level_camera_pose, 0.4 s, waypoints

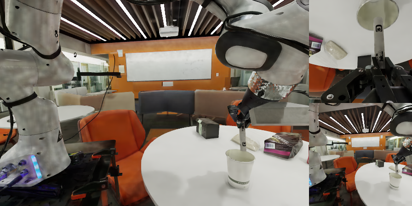R 283 167 475, 7 77 64, -99 0 11, 17. Camera 385, -1 18 98, 100 4 0
R571542369507577564401500511017

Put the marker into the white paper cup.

R570553369507577563401500511000
